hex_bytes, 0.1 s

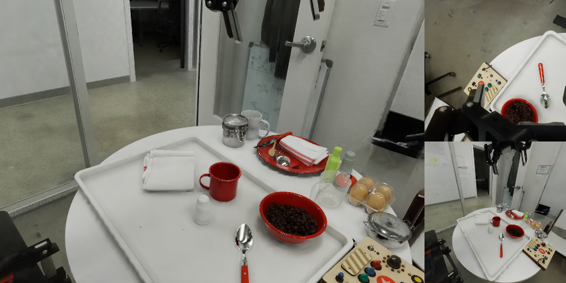R 79 55 366, 28 89 -35, -90 37 22, 84. Camera 559, 3 50 87, 100 -6 0

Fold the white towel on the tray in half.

70785D86A7FB7EC7BE000
